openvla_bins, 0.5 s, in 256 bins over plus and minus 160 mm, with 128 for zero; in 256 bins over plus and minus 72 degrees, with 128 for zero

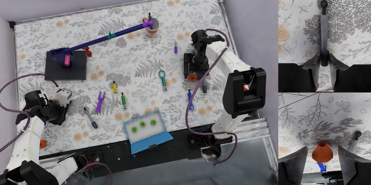R 265 -82 897, 1 27 96, 100 7 -3, 61. L -366 118 858, 8 -1 100, 93 36 -7, 18. Camera 883, 0 -18 -98

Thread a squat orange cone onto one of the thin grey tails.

129 128 128 128 128 128 172 128 128 128 128 128 128 0
